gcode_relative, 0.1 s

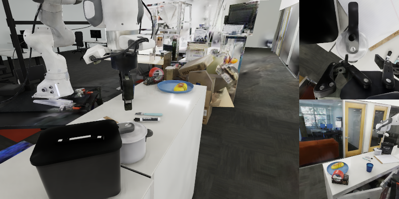R 450 -568 176, 0 1 -100, -17 99 1, 69. Camera 496 -1098 409, 5 92 -38, 100 -5 0

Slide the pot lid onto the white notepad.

G91 G1 X-0.7 Y-2.0 Z1.0 A0.1 B0.0 C0.1 S67.8
